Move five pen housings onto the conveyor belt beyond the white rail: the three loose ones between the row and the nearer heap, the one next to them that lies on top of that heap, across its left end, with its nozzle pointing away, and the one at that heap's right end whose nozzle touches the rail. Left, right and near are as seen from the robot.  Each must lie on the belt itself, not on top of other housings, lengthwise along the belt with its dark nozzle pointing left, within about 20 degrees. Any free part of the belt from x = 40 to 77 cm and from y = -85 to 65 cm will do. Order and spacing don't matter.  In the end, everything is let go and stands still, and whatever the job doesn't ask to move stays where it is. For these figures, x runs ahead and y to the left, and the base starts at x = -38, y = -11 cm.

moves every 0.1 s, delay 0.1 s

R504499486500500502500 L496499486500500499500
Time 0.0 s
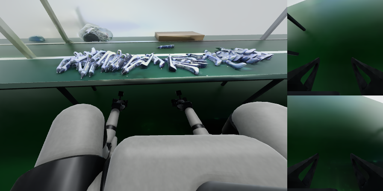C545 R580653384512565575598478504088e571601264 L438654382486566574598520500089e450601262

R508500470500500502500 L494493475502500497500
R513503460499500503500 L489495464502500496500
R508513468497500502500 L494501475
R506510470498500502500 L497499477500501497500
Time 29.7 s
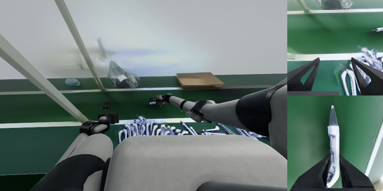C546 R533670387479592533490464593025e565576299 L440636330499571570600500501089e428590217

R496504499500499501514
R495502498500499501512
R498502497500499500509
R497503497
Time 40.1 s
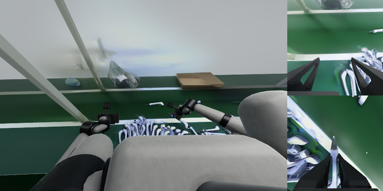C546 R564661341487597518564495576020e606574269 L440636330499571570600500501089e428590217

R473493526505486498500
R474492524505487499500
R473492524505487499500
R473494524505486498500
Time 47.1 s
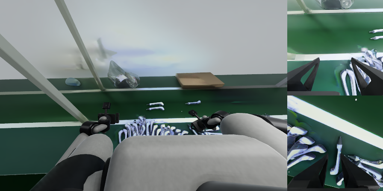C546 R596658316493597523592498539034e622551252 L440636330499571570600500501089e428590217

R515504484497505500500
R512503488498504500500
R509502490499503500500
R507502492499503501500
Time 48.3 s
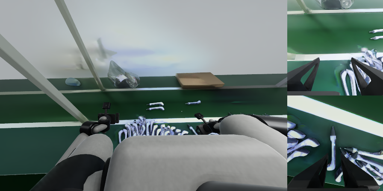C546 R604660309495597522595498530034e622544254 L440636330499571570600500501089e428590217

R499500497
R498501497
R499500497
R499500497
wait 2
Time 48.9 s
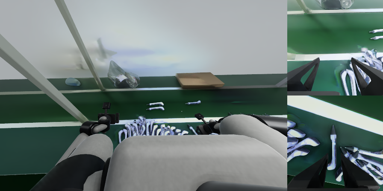C546 R604660309494598521595499530034e622544254 L440636330499571570600500501089e428590217

hold
R500504498
R500509496500500501500
R501512494
R499512495
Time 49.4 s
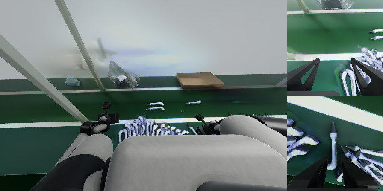C546 R604664306493598520596501529035e622546253 L440636330499571570600500501089e428590217

R499512499
R499512501501500501500
R499511500
R500510498
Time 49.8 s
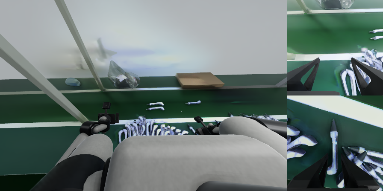C546 R604668306492598521596501529035e622551251 L440636330499571570600500501089e428590217

R500509500
R500509501
R500508501
R499507501
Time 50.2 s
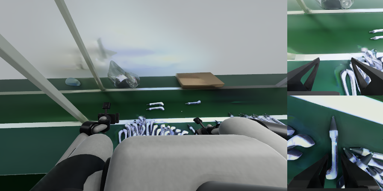C546 R604672306492598521596502529035e621556249 L440636330499571570600500501089e428590217

R500504501500500499495
R500501501500500499495
R501499501500499499495
R502498501500499499492
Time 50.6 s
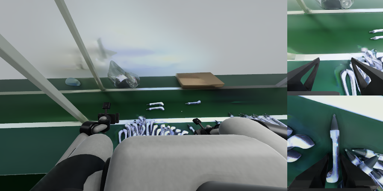C546 R604673305492598520596502528031e621558248 L440636330499571570600500501089e428590217

R502498501500500499495
R501499501500500499492
R501499501500500499492
R500499501500500500492
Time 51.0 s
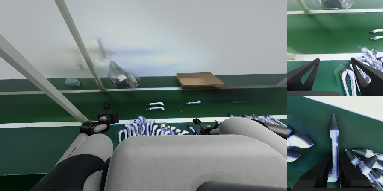C546 R604673305492598520596502529019e621558248 L440636330499571570600500501089e428590217

R501498501500500500492
R501498501500500500493
R500499501500500500495
R500499500500500500495
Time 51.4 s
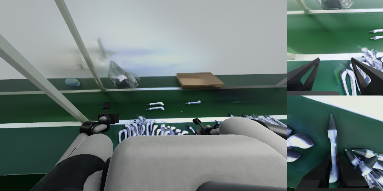C546 R604673305492598520596502529017e621558248 L440636330499571570600500501089e428590217

R501493500500500500506
R500487500
R500480503
R499476505
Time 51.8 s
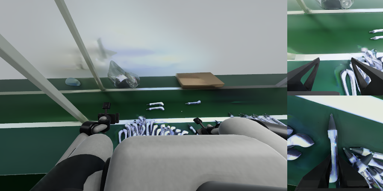C546 R604671305493598520596502529017e621555249 L440636330499571570600500501089e428590217

R502470517
R503467526
R501478519
R500489509
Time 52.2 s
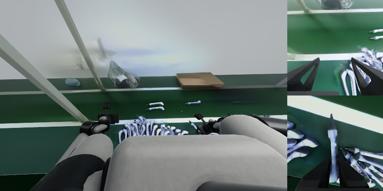C546 R605661311493598520596501529017e622547253 L440636330499571570600500501089e428590217

R499498499
R497500497
R497499499
R497499499
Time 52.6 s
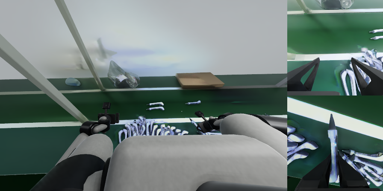C546 R605659313494598521596500529017e622546253 L440636330499571570600500501089e428590217

R498499499
hold
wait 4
R487499507501493499500
R474499516502486499500
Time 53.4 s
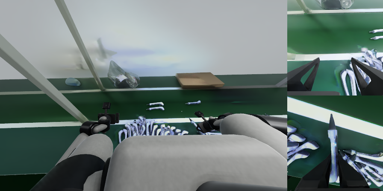C546 R604660312493598520595500530017e622547253 L440636330499571570600500501089e428590217

R473499518503488500500
R473500515502489500500
R472500516502486499500
R472498517503488501500
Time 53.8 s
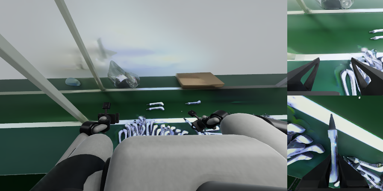C546 R593661317491598519587498549017e620558251 L440636330499571570600500501089e428590217

R474495522504488500500
R474496522503486498500
R473497519503489500500
R473494522504488500500
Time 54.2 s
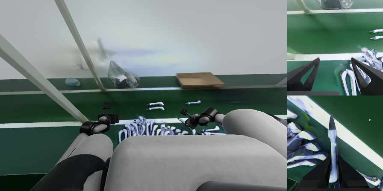C546 R582661323487597521577497563017e617567251 L440636330499571570600500501089e428590217

R474495523503486499500
R477495521503489500500
R478495522503489499500
R475496522503486497500
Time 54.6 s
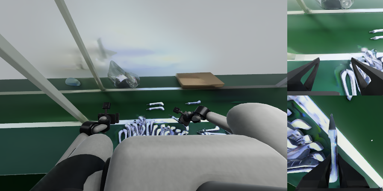C546 R573660329485597521566494575017e614571255 L440636330499571570600500501089e428590217

R476495520503488499500
R476493523504488499500
R475495525504486498500
R477495521503488499500
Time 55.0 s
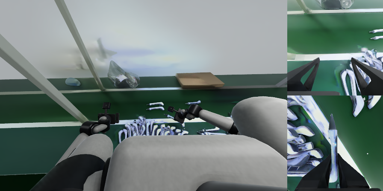C546 R565660334484597521552490585017e610572261 L440636330499571570600500501089e428590217

R474494522504488500500
R473495524504485499500
R476496520503488499500
R473494522503488499500
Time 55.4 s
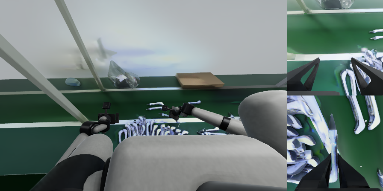C546 R554660340481596520535487593017e606573268 L440636330499571570600500501089e428590217

R472495523503485498500
R475495520503487499500
R474495521504488500500
R473499522503486499500
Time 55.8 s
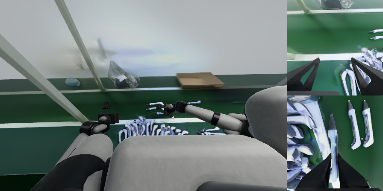C546 R544659347479596520518484597017e601574275 L440636330499571570600500501089e428590217

R476499517502488499500
R475502520503487499500
R479509521504486499500
R483511515502489499500
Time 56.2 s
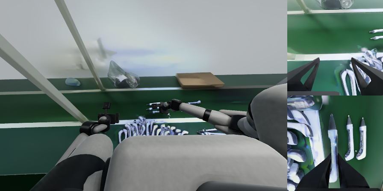C546 R535663355477595519498480598017e594576281 L440636330499571570600500501089e428590217

R487510510501492499500
R492511510501495499500
R495511509501496499500
R495506505
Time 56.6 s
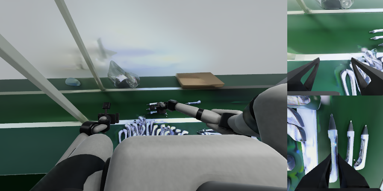C546 R531667357476596517491480598017e589578284 L440636330499571570600500501089e428590217

R497504505
R499505505
R500506505
R499506504
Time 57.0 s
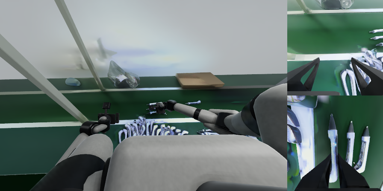C546 R531670358476596517489480597017e587579285 L440636330499571570600500501089e428590217

R498506503
R499506503
R499505503
R499502503502500500520
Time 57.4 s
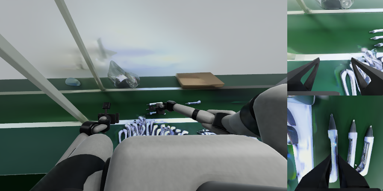C546 R530672358476596516489481597017e585580286 L440636330499571570600500501089e428590217

R499500504502500500520
R499499503502500500515
R499499503
R500499502
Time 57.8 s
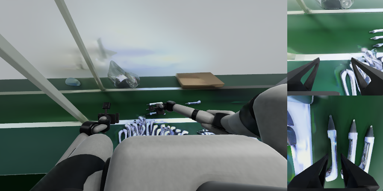C546 R530673359476596517489480597034e584580286 L440636330499571570600500501089e428590217

R500500502
hold
R499499501
hold
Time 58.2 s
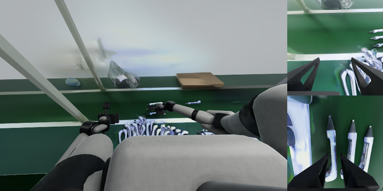C546 R530673359476595518489479597034e585581285 L440636330499571570600500501089e428590217

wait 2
R501492499
R501485497
R504473493499504500500
R509469488497508500500
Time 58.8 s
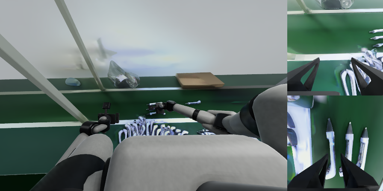C546 R529669359476595520490477597034e587580285 L440636330499571570600500501089e428590217

R519470484497512501500
R527477480497515500500
R527487482498513500500
R526496478497513500500
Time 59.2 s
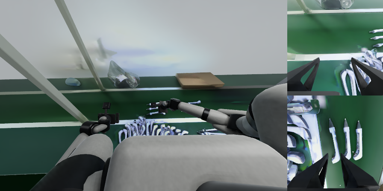C546 R535658353477595521505480598034e595575280 L440636330499571570600500501089e428590217

R530499477497515501500
R527501479497512501500
R529503478497512500500
R529501475497514501500
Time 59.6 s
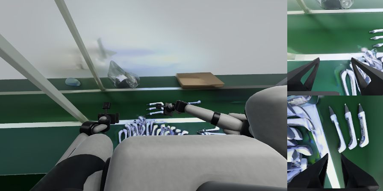C546 R545657347480595523523482596034e602574273 L440636330499571570600500501089e428590217

R526501478497513501500
R529503476496513500500
R529502475496515501500
R526501478497512501500
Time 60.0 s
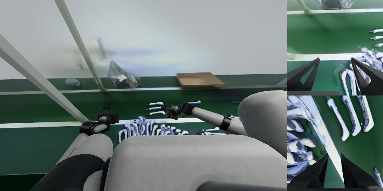C546 R557657339482595525543485589034e608573265 L440636330499571570600500501089e428590217

R527504475497512500500
R528502473496514501500
R526502476496513501500
R527503475496512500500
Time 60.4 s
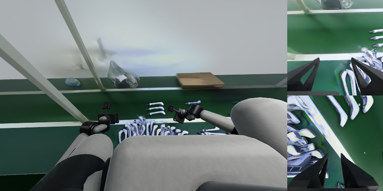C546 R568657332486596526559487580034e613570257 L440636330499571570600500501089e428590217

R527502473496514501500
R525502476497512501500
R525503475497512501500
R525502474497513502500
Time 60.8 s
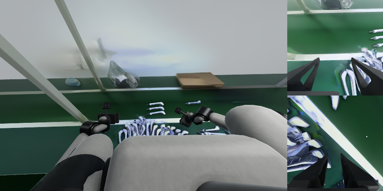C546 R577657325488596526571490570034e617566252 L440636330499571570600500501089e428590217

R525501477496511501500
R525501476496511500500
R527500476497514501500
R527501478497512500500
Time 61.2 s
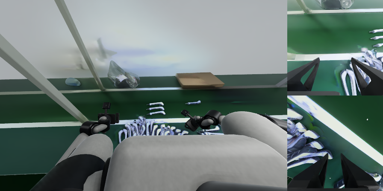C546 R586657317490596525583494556035e620557251 L440636330499571570600500501089e428590217

R529501477497512500500
R530499477497514501500
R528500477496512500500
R529499481497512499500
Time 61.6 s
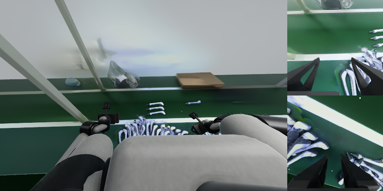C546 R596658309493597524591497541035e622544254 L440636330499571570600500501089e428590217

R529498480498514501500
R528498482498512500500
R528497485498512500500
R525498484499513502500
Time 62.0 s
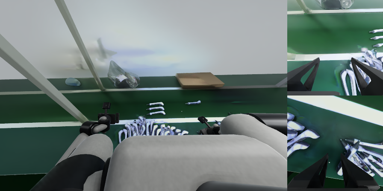C546 R606659301496597522597498524035e621536256 L440636330499571570600500501089e428590217

R526500482498512501500
R514499490498507501500e499495497
R508499495500505502500
R508499498501505502500
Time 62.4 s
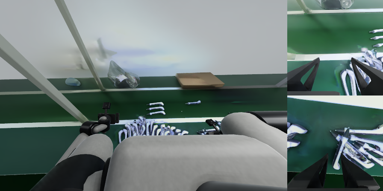C546 R615660295499598520599499511035e621533256 L440636330499571570600500501089e428590217

R510500495500504502500
R508500493499504502500
R506500495499504501500
R506500495499503501500
